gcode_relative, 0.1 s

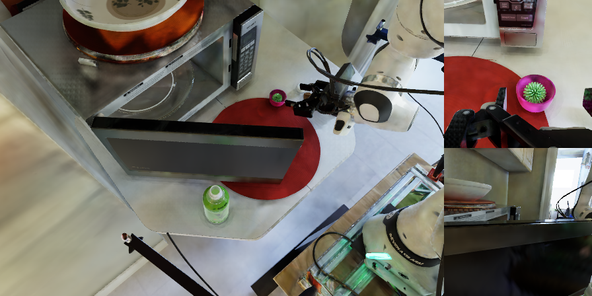R 480 -136 80, 88 18 -44, 19 -98 -3, 84. Camera 191 410 826, 34 -29 -89, -64 -77 0

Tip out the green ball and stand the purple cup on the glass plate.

G91 G1 X-1.0 Y-1.1 Z-1.9 A-0.7 B-0.3 C-0.4 S84.2
